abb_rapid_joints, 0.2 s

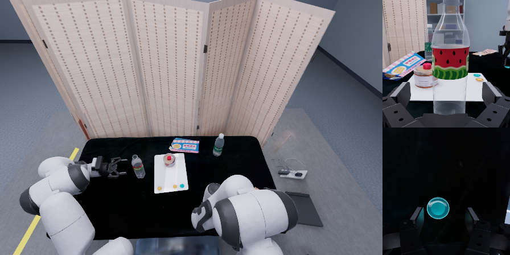R joints 12 7 1 -167 -4 174 54, 323 -169 29, 1 0 -100, -99 -14 -1, 50. L joints 42 51 -5 -97 -64 80 105, 545 362 122, 20 -98 -3, -98 -20 0, 85. Camera -60 -49 1156, 69 1 -72, 5 -100 4
T_ROB_R: MoveAbsJ [12.1,6.7,1.0,-167.0,-3.7,174.0,54.0], vmax, fine, tool0;
T_ROB_R: g_MoveTo 50.1;
T_ROB_L: MoveAbsJ [41.8,50.9,-5.0,-97.3,-63.7,80.4,104.6], vmax, fine, tool0;
T_ROB_L: g_MoveTo 84.9;

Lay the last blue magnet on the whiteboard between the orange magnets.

T_ROB_R: MoveAbsJ [10.8,9.3,1.2,-165.3,-3.2,174.6,52.5], vmax, fine, tool0;
T_ROB_R: g_MoveTo 50.2;
T_ROB_L: g_MoveTo 85.0;
